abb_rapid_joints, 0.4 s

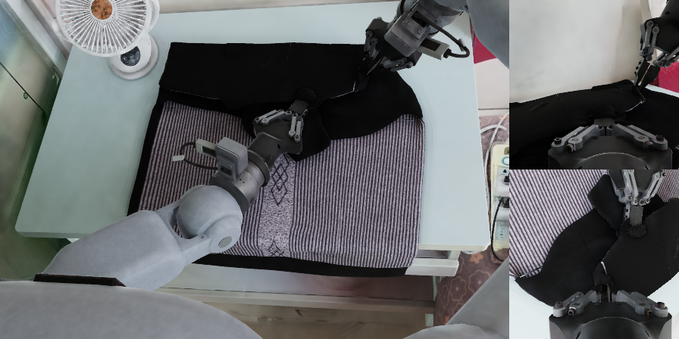R joints 14 52 -63 60 -15 39 -46, 629 -173 98, 16 43 -89, 42 78 45, 9. L joints 40 -72 29 -77 -31 -5 -24, 594 -79 76, 88 -45 -19, -45 -89 0, 0. Camera 15 -195 891, 46 21 -86, 11 -98 -18
T_ROB_R: MoveAbsJ [14.1,52.3,-63.4,59.6,-14.9,38.8,-45.8], vmax, fine, tool0;
T_ROB_R: g_MoveTo 9.4;
T_ROB_L: MoveAbsJ [40.5,-72.4,29.5,-77.0,-31.1,-5.1,-23.8], vmax, fine, tool0;
T_ROB_L: g_MoveTo 0.0;

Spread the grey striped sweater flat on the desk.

T_ROB_R: MoveAbsJ [13.8,51.8,-63.6,60.0,-15.5,39.3,-45.5], vmax, fine, tool0;
T_ROB_R: g_MoveTo 31.8;
T_ROB_L: MoveAbsJ [40.3,-72.3,29.5,-76.9,-31.2,-4.9,-24.3], vmax, fine, tool0;
